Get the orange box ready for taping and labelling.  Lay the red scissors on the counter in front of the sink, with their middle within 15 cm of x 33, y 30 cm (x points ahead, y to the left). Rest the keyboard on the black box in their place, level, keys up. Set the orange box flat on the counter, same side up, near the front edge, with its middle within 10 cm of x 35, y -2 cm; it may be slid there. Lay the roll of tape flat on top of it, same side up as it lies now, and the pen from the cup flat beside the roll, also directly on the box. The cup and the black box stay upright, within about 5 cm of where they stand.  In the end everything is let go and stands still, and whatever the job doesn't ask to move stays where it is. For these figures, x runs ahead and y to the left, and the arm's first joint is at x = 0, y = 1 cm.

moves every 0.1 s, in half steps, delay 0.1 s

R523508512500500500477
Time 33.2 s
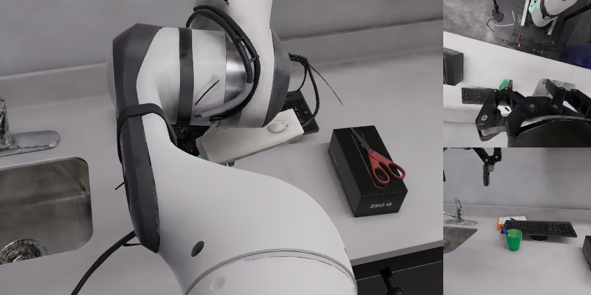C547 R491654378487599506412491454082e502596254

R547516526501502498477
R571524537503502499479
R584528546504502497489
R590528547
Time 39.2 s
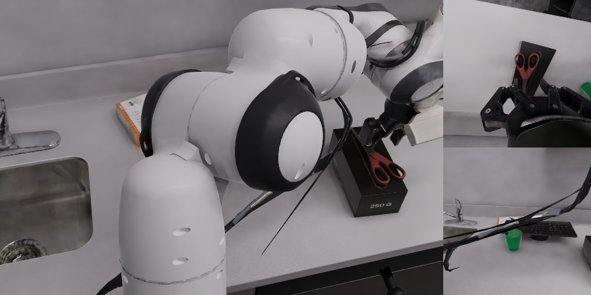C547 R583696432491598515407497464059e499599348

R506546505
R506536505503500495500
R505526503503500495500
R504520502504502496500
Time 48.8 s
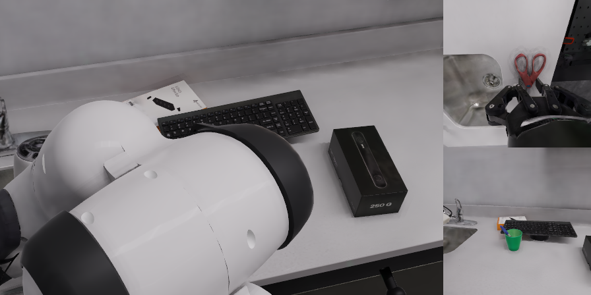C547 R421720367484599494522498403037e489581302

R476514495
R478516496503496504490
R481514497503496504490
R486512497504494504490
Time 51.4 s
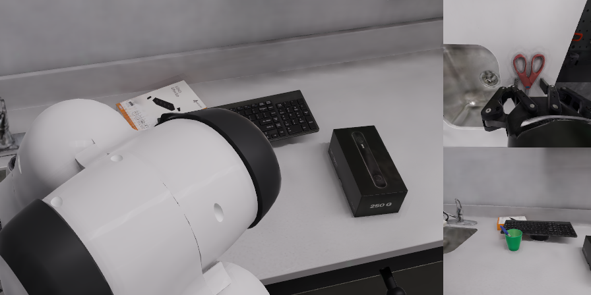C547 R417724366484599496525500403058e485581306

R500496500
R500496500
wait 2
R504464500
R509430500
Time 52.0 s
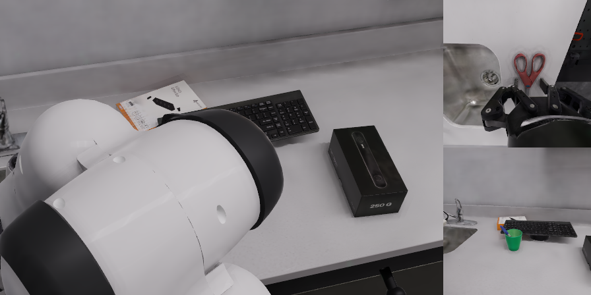C547 R416724366483598496526501403058e486581305

R519416516504516502505
R530412533507532504505
R546426552513544500500
R557446560517548493500
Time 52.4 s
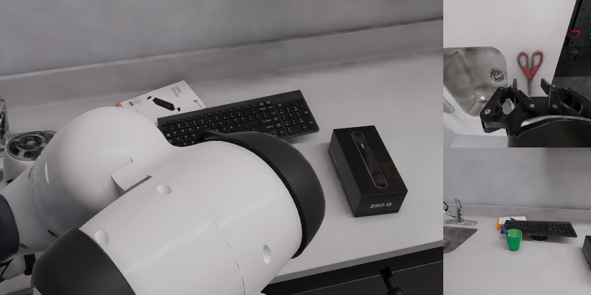C547 R417713370480598501517505402062e492581298

R563462567518550487500
R562472573520550483500
R559480579521548479500
R556482584522548478500
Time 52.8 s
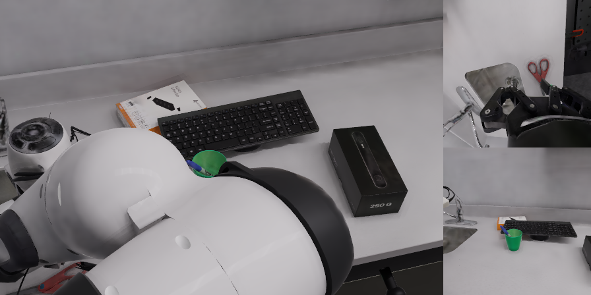C547 R426707380487598516494515401062e494582291

R550484592522548478500
R548488596522548478500
R547494599522548478500
R544500600521548475500
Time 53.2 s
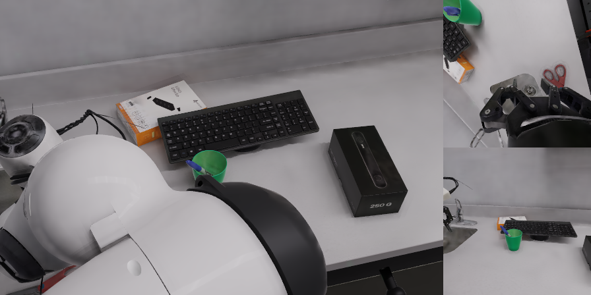C547 R434703391503595530473530408062e488582288

R542506599520546474500
R541508601520546474500
R539510602520546474500
R539512602521546475500
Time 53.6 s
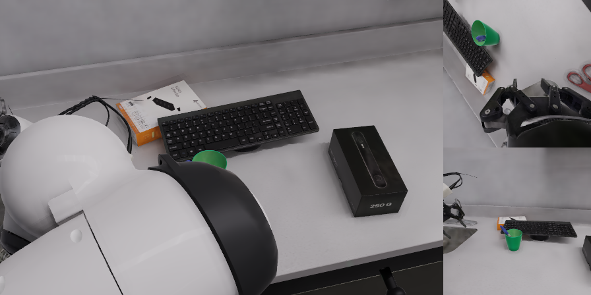C547 R442702403522589540459546421062e480582293

R536514603521546475500
R534516602521546475500
R531518603523546476500
R530522602523544476500
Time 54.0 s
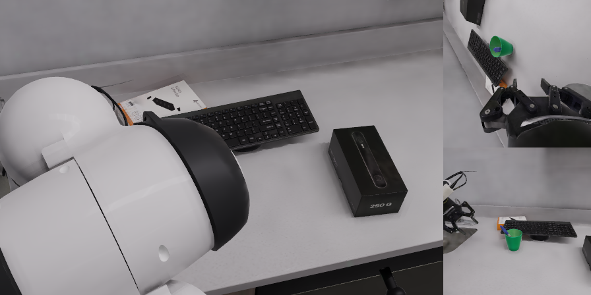C547 R450701415543579544451562438062e476582306

R526526600525544477500
R527530598525544477500
R525532593526542475500
R522534587526540475500
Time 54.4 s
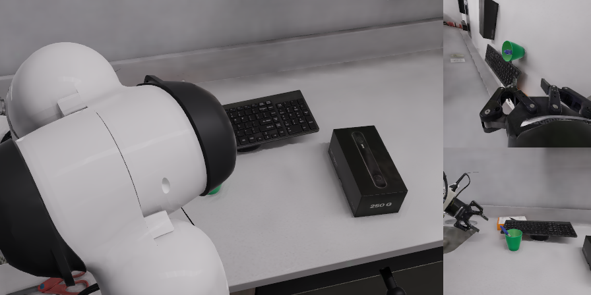C547 R457701427562566543449575459062e474585322

R509534567519530480500
R508534560518528482500
R511530555519528480500
R513526551519526480500
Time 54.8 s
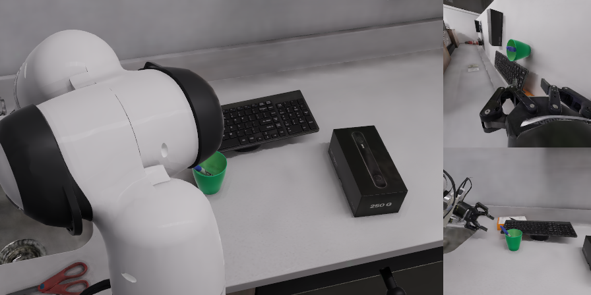C547 R460703434574554540452584475062e472592337

R510528547519524480500
R510530543516522481500
R511528537516520481500
R510528534513520482500
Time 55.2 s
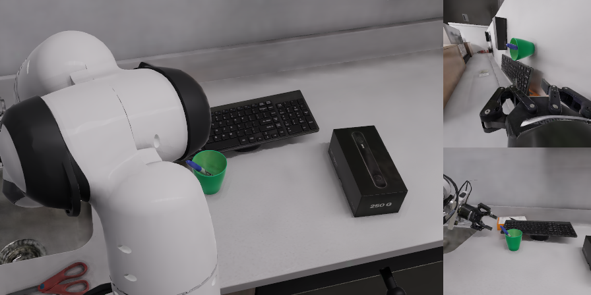C547 R462703439582544536457589489062e469597345

R506526528512516486500
R505526525516518481500
R508524524521522475500
R507524521519520476500
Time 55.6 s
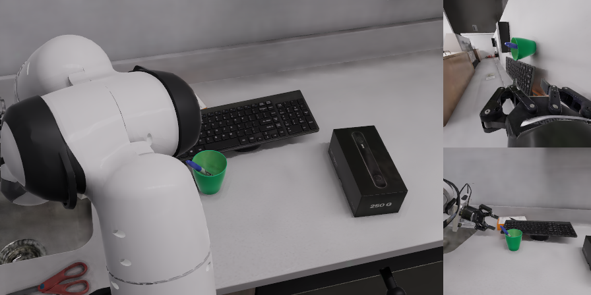C547 R464704442587536532462593499062e466603350

R502528519512516481500
R500528518506510487500
R502522514504506493500
R503518513501504494500
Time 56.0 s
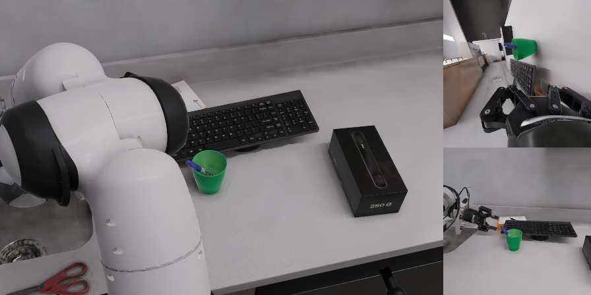C547 R464705443591529529468595506062e462608355

R503516508501504494500
R503518508501504494500
R501518507501502494500
R500516504
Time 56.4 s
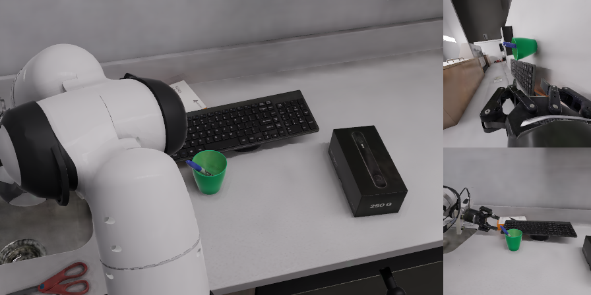C547 R464705444592527528470595507062e462609356

R499510502
hold
hold
R500494500
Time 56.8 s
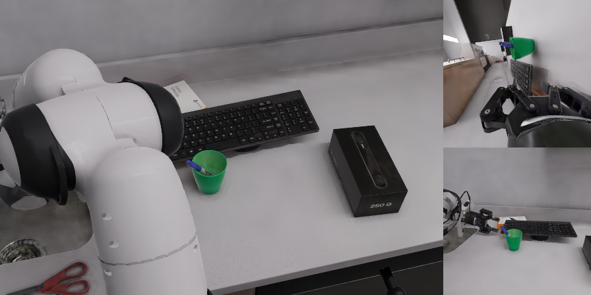C547 R464708444593525527471596508062e460612358

R501494498
R501496498
R502496496
R502496496
R502496496
R502496496
R502496496
R522498500
R542502501
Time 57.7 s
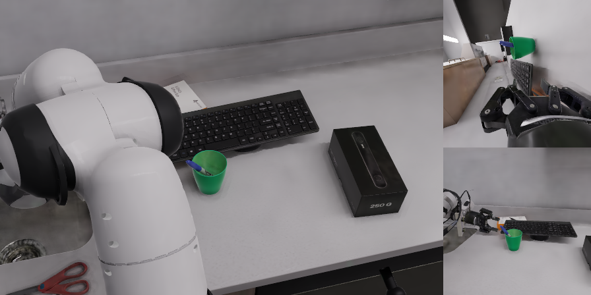C547 R464707445593525527471595508062e460612358

R556504504
R561506508
R553510511
R544510511499496506500
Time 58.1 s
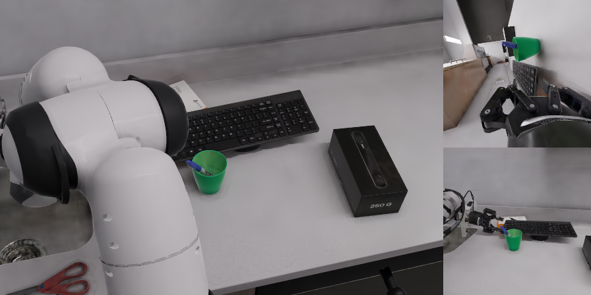C547 R471706445594523526474596509062e462611357

R530510508499496506500
R519508507499496506500
R511508505497496505460
R504510504497496505460
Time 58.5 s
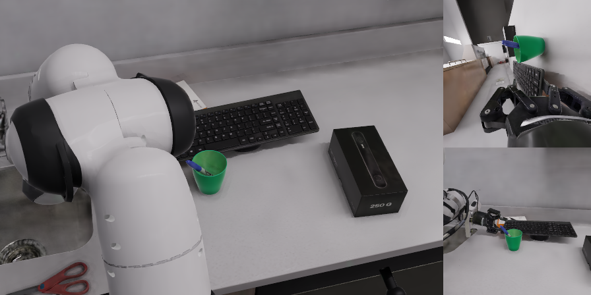C547 R476706446594524526473596509061e464610357

R505508503497496505460
R505506503498496504460
R507506504498496504460
R507504504498496504467
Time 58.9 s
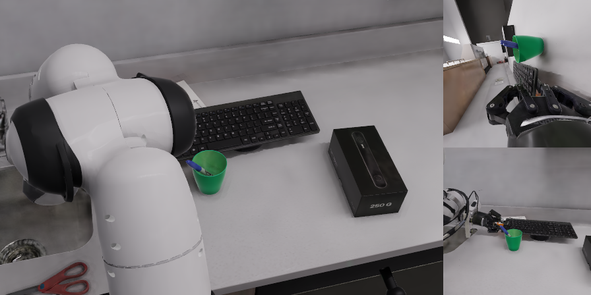C547 R475707446593525526472596508029e464609357

R507500504499498502476
R505498503499498502485
R499504502499498502486
R497506501499498502486
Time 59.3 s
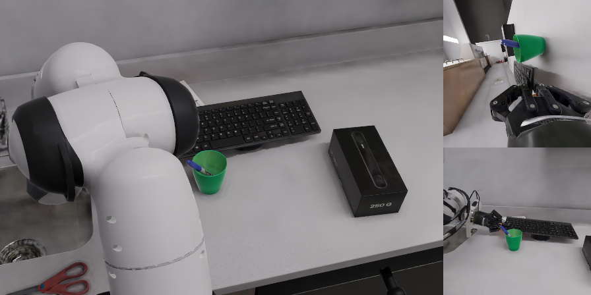C547 R477707446593525527472596508014e465608356

R495508502
R495508502
R495508502
R495508502
R493488501504500488490
R493470501507500477490
R491452500511500465490
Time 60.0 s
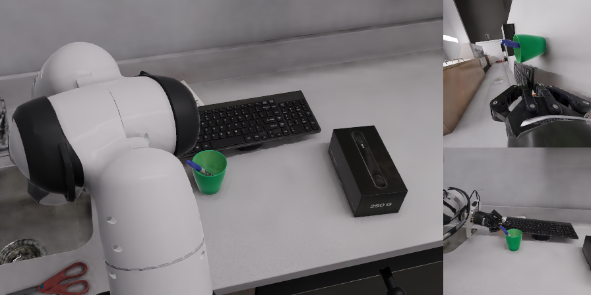C547 R477706447593524528472596508014e465608356

R490440497512502457490
R487436498511504465488
R487432498511504474489
R491418500510506480489
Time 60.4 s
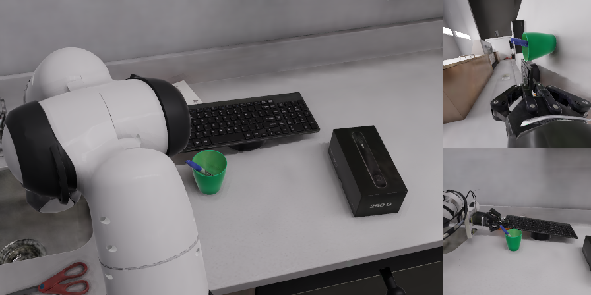C547 R477702446594512531484598510011e462609356

R494408499508506484489
R498412499508508484490
R500420496508508484490
R501432494510508485490
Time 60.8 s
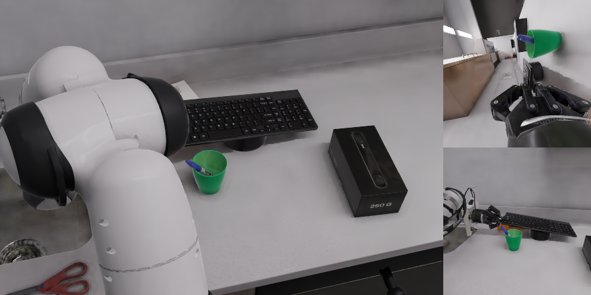C547 R476698448594511531485598510011e462609355

R500442491510508485490
R501446489508508484490
R501446489508508484490
R500452491507506486490
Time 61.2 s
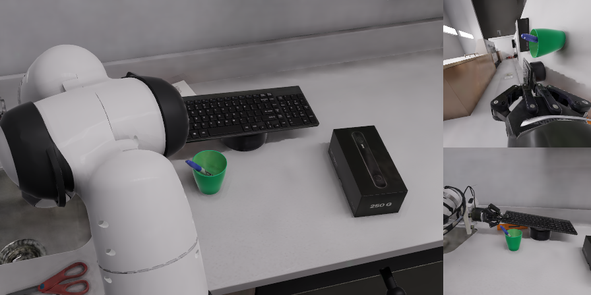C547 R476695447595509531487599511011e462608355

R502462492505506489490
R504476496504504493490
R506488496
R505498498
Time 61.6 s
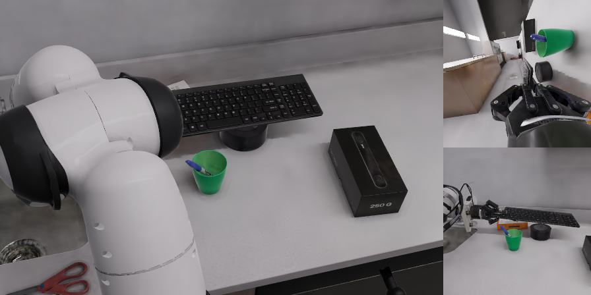C547 R475690447596504529492599514011e460608354

R504502500
R503502499
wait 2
R528492494
R555482489500498504490
R580472484
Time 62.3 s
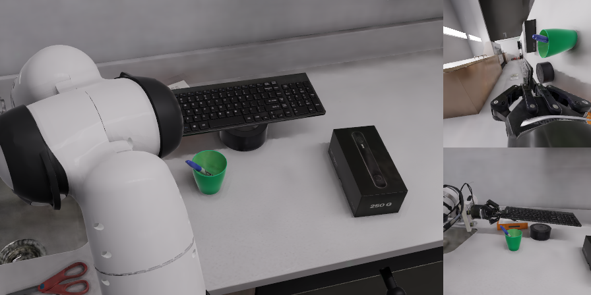C547 R477689446596503528493599514011e461607354

R595468480501496507490
R601466477500494509490
R598468473500492509490
R595470467502492510490
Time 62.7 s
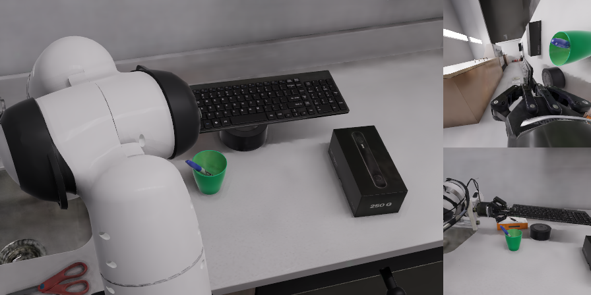C547 R490684444597503526493599515011e466602349

R590472462502490510490
R588478459502490510490
R586482453502490510490
R586490449503492508490
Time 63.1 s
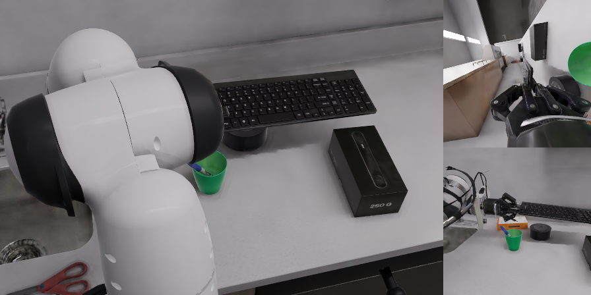C547 R504680440596505527491599514011e472594342

R585496446503492508490
R583506445504494506490
R581512444504494506490
R577520444504494504490
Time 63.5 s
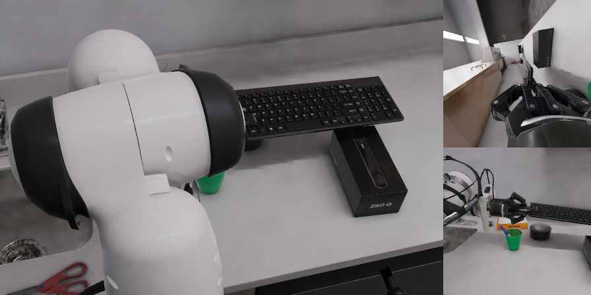C547 R517679433596506527490599513011e477589334

R576524446504494504490
R573530447504496504490
R572534449505496503490
R571540453505498503490
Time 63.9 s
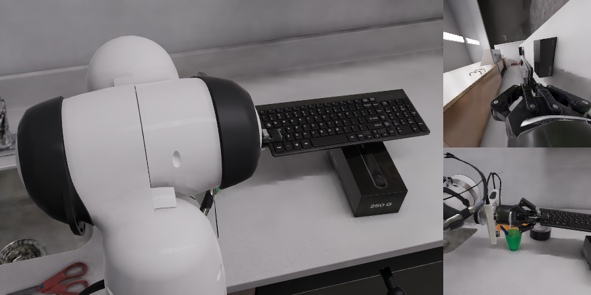C547 R529682425596505527492599512011e480588331

R566544457504498500490
R546534471505498503490
R538538478504498500490
R531544487
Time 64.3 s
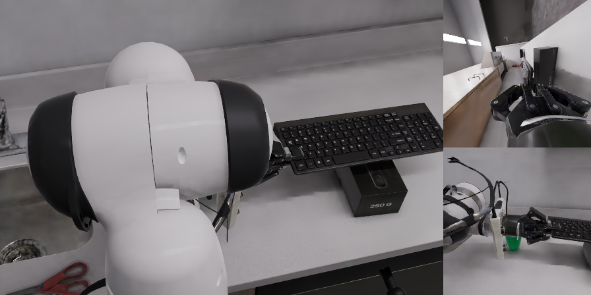C547 R539687418597503526494599512011e482588331

R527542491504498500490
R523546494504500500490
R520544496505502498490
R514540498
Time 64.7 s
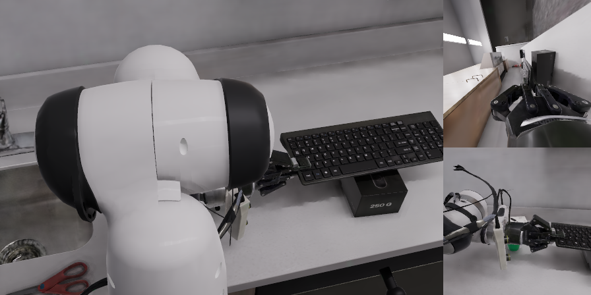C547 R542692415597502526495599511011e483589334

R512528504506502496490
R510522507506502496490
R508520511506502496490
R505520512505502498490
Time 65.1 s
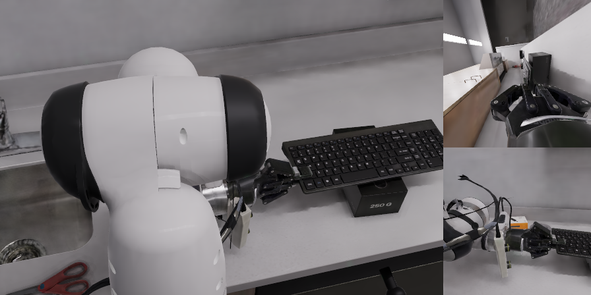C547 R543696414597501525496599510011e482591338

R505520512505502498490
R506518510507502499490
R506518510507500499490
R504514509507500499490
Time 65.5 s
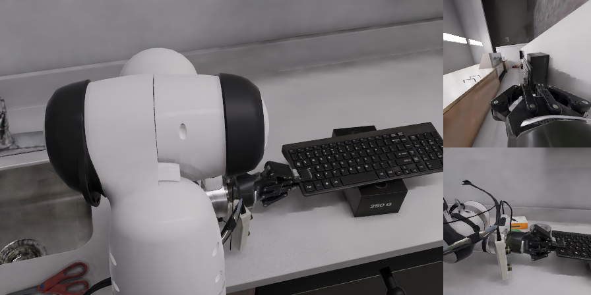C547 R544699414597501525497599510011e482592340

R504510509507500499490
R505506507507502499490
R504504509507502499490
R504504509507502499490
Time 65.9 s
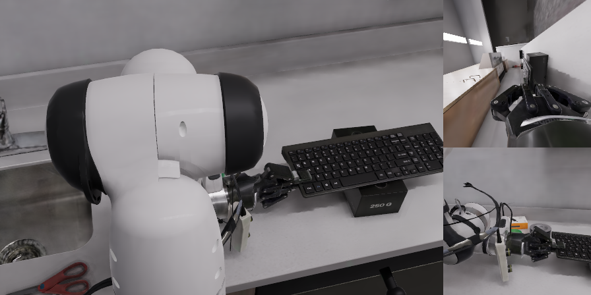C547 R544700414597500526497599510011e482593342

R505504507507502499490
R504504506
R503504504
R502502501
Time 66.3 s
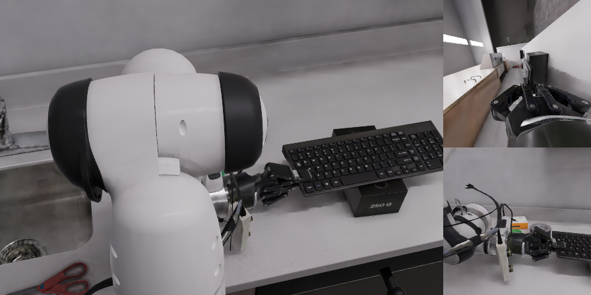C547 R544700415597499525498599513011e482594343

hold
hold
hold
hold
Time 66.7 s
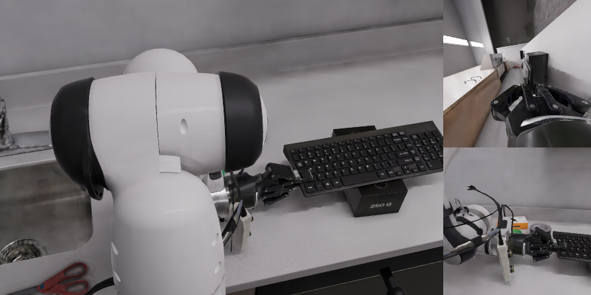C547 R544700415597499525498599513011e482594344

hold
hold
hold
hold
R501498498499500502540
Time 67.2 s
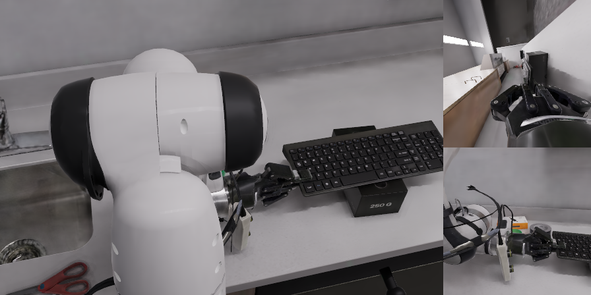C547 R544700415597499525498599513011e482594344

R501498498499500502540
R501500498499500502540
R498508499498498504540
R498512499497498505533
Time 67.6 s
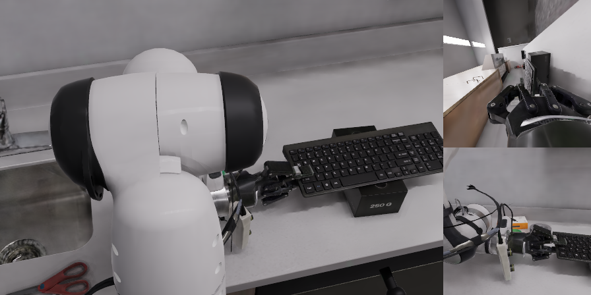C547 R544699415597497524499599514033e482594343

R496512498497498505525
R496512498497498505516
R496512498497498505508
R499512497
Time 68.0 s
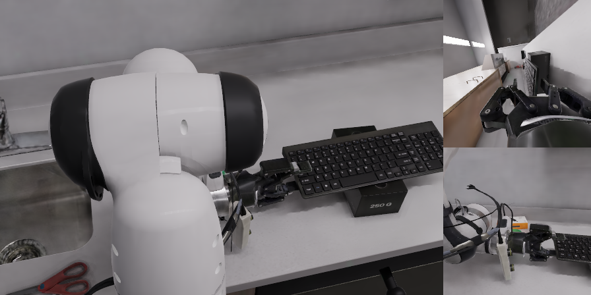C547 R544699415597498524499599514062e482594343

R499508497
R501504498
hold
hold
